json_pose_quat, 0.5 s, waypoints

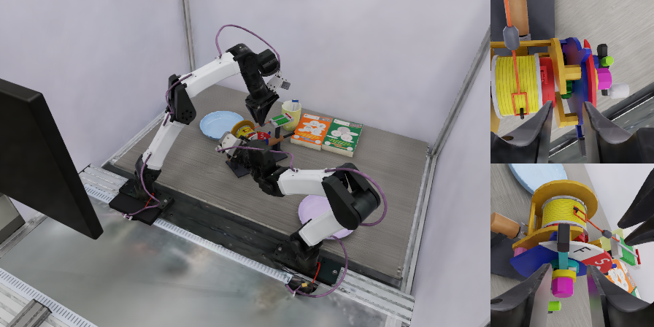R 197 1 216, 65 75 -13, 57 -36 74, 28. L 333 13 228, 17 -33 -93, -50 -84 20, 20. Camera -623 -412 1006, 65 33 -69, 45 -89 0
{"right": {"position": [0.197, 0.001, 0.216], "rotation": [0.007, -0.497, -0.565, -0.659], "gripper": 0.028}, "left": {"position": [0.333, 0.013, 0.228], "rotation": [0.140, 0.951, -0.246, 0.126], "gripper": 0.020}}

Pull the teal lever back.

{"right": {"position": [0.194, -0.006, 0.205], "rotation": [0.003, -0.505, -0.566, -0.652]}, "left": {"position": [0.332, 0.014, 0.233], "rotation": [0.144, 0.950, -0.245, 0.131]}}
